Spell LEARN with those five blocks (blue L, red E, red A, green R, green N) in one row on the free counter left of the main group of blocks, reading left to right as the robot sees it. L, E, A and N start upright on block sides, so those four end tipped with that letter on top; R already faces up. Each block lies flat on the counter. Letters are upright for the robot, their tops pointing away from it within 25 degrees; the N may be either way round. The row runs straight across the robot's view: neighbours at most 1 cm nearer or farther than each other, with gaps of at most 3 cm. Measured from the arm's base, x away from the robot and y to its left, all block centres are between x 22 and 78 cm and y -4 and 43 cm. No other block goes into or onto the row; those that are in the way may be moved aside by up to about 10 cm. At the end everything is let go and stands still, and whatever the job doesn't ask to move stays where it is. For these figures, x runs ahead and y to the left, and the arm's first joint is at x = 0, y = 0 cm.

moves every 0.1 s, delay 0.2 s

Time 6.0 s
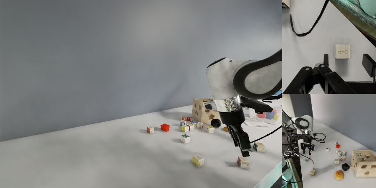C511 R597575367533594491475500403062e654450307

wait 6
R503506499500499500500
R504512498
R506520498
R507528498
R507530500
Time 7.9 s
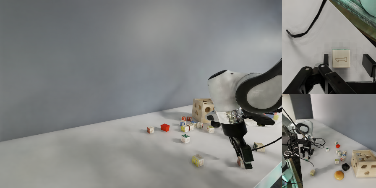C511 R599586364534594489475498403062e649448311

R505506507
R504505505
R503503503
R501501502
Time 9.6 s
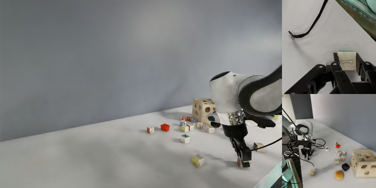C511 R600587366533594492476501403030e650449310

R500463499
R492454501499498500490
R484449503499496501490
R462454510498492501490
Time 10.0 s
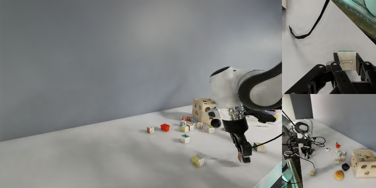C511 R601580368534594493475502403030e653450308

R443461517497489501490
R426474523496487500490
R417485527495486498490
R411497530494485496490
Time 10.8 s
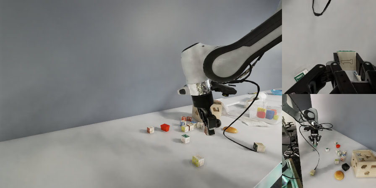C511 R564563387532595504498505400030e632447324

R404513536496484497490
R409518535496485497490
R415523532496485496490
R433533524496488495490
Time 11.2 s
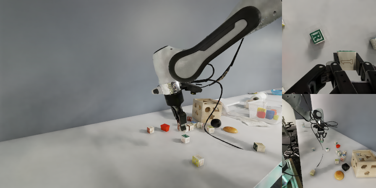C511 R542565397530595507510504401030e614450335

R449540516497490495490
R467543506497493496490
R479541499497495497490
R485534495498496499490
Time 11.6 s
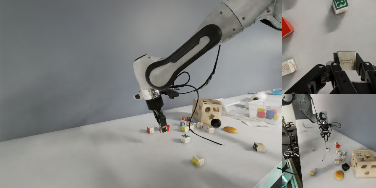C511 R527575405533594508518502402030e599458345

R488529494498496499490
R490523494499497500490
R490520493
R491514493
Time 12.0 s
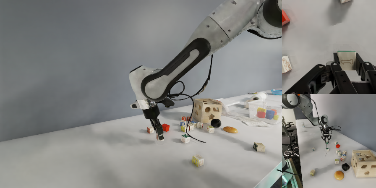C511 R526584406534594508520501402030e594462348

R492510493
R493507493
R493505493
R493505493
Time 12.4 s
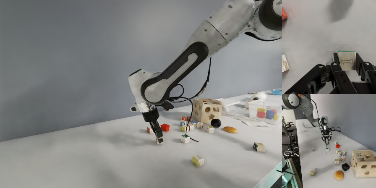C511 R525586406533594508520501402030e592463349

R493505493
R494504494
R496502497
R498501499
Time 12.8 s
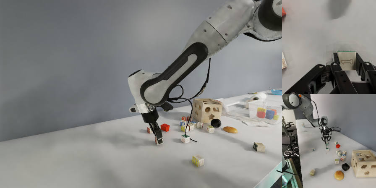C511 R524587404533594508522501402030e592463349

hold
hold
hold
hold
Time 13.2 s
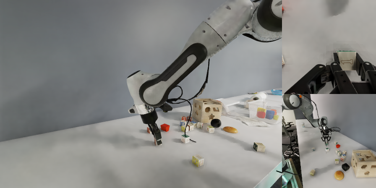C511 R523587404533594508522501402030e591463349

hold
R501499500499500500524
R501499500499500500524
R501499500499500500524
R501499500499500500516
R501499500499500500507
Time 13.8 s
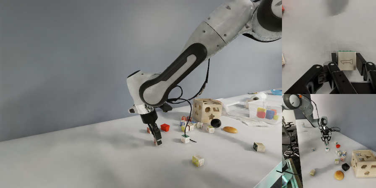C511 R523587404533594508522501402047e591463349

hold
R501492499
R501486498
R501477498
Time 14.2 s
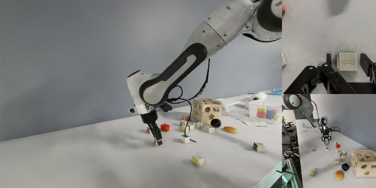C511 R523587405533594508521501402054e592463349

R501470497
R502461495
R503456494498499502500
R505456494496499511500
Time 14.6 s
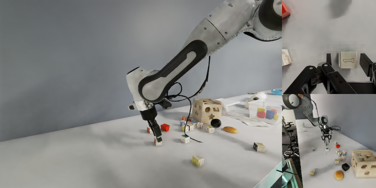C511 R523580406533594508521501402054e594461348

R508458494494499520500
R513468495492499531500
R518477495492499538500
R523487494492499542500
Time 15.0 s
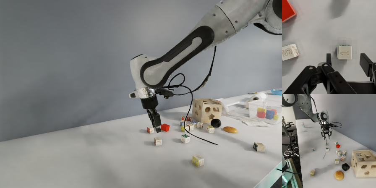C511 R520569406513599501521499402054e604456344

R526493493492499543500
R526500492494500541500
R525504494495500539500
R521512495497500533500
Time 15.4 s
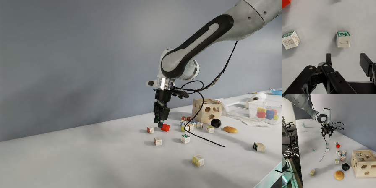C511 R524567406468594489522496402054e616450339

R518517497498500529500
R514520498500500519500
R511522499502500511500
R506517499502500505500
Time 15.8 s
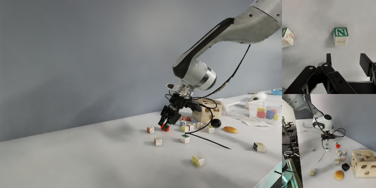C511 R527570405444581485522497402054e619449338

R503511500502500502500
R503506501
R503503502
R503502502
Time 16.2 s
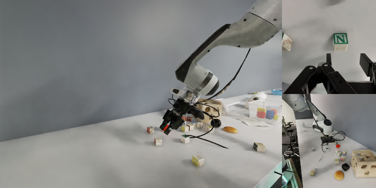C511 R528574405440579485522498402054e619450339

R503502502
R503503501
R503503499
R503502498
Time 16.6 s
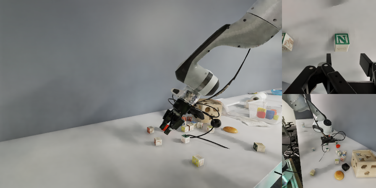C511 R528574405440579486522499402054e619450339

R502501498
hold
hold
hold
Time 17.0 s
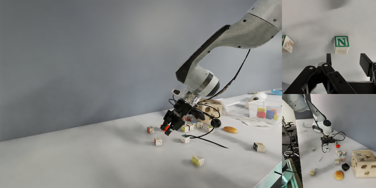C511 R529575405440579486522500402054e619450339

hold
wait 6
R496505499500500500508
R493512499500500500508
R489521498500500500507
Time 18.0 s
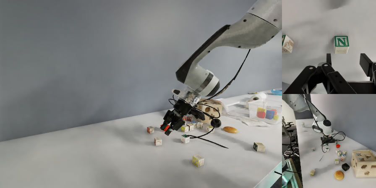C511 R529575405440579486522500402055e618450339

R486529498
R485533499
R484532501
R484527503
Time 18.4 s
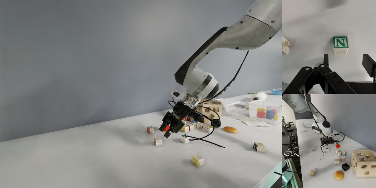C511 R527579403439578487521500402062e616450340

R484523505
R486516506
R489512506
R491508505
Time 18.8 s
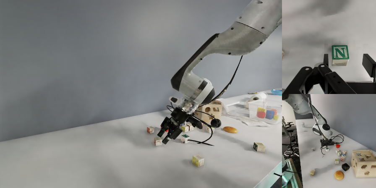C511 R525585402440579487521500402062e612452343

R492506505
R492506504
R492506504
R493506504
